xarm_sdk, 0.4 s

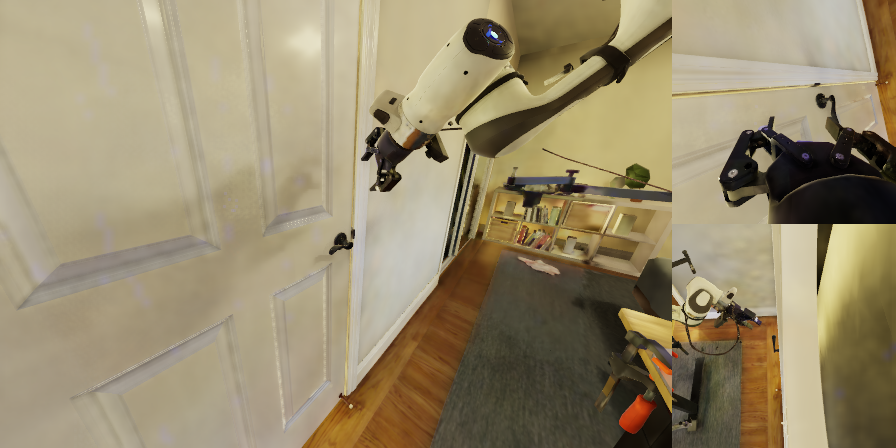R 735 31 365, 74 -35 -57, -52 25 -82, 88. Camera 413 529 421, 62 -71 -32, -75 -66 1
arm.set_servo_cartesian([734.7, 30.5, 365.2, -125.0, 0.4, -115.3])
arm.set_gripper_position(850)

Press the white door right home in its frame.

finish()
